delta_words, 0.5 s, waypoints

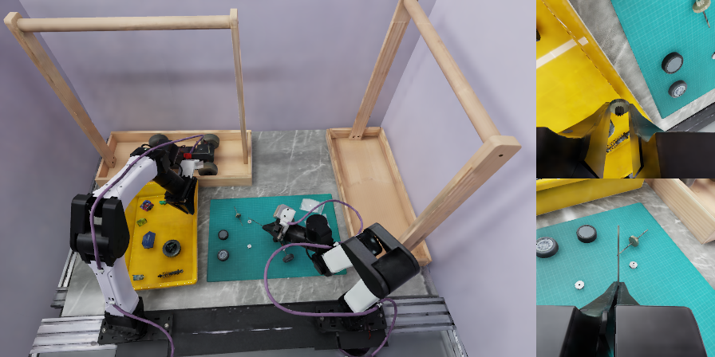R 1 888 421, -89 16 43, 42 -12 90, 1. L -250 880 484, 39 92 3, 88 -36 -32, 19. Camera 972, 1 82 57, 100 -1 0

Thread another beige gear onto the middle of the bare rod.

R right 0 close 1 L right 76 up 40 near 8 cw 15 tipright 25 close 6
